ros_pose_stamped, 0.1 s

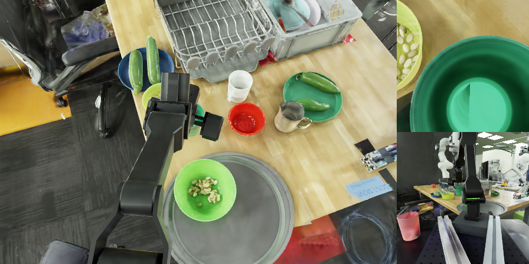R 430 213 113, 54 16 -82, 28 -96 0, 68. Camera 164 6 743, 35 24 -91, 56 -83 0
pose: {position: {x: 0.4297, y: 0.2135, z: 0.1127}, orientation: {x: -0.945, y: -0.135, z: -0.293, w: 0.043}}
gripper: {position: 0.0675}

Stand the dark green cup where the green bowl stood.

pose: {position: {x: 0.4194, y: 0.2150, z: 0.0999}, orientation: {x: -0.944, y: -0.142, z: -0.293, w: 0.045}}
gripper: {position: 0.0619}
